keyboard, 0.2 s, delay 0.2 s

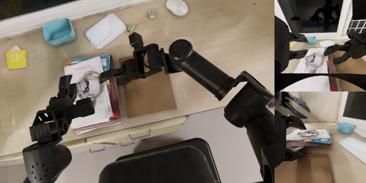R -226 823 266, -83 55 -15, 54 84 9, 78. L -342 727 242, -15 58 80, 11 82 -57, 34. Camera 879, -12 96 26, 99 12 0

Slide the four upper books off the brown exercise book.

R> a6 f8 s1 l1 x1
